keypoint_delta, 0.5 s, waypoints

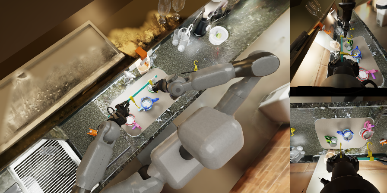R 48 1005 379, -34 87 36, -74 -1 -67, 11. L -107 984 267, 23 65 72, 59 50 -64, 12. Camera 1272, 0 96 29, 100 0 0

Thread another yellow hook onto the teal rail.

R476499478493501491510502506 L500500500493494508507506493
